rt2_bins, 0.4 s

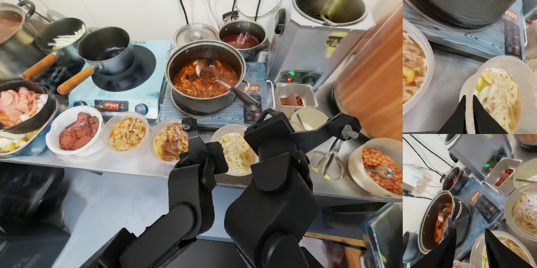R 489 -66 247, 89 -13 -43, -40 -64 -65, 36. L 470 52 113, 67 -19 -72, 14 -91 38, 8. Camera 303 49 552, 43 7 -90, 9 -100 -4

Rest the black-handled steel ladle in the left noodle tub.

0 130 125 128 140 129 123 161 132 127 119 129 132 130 255
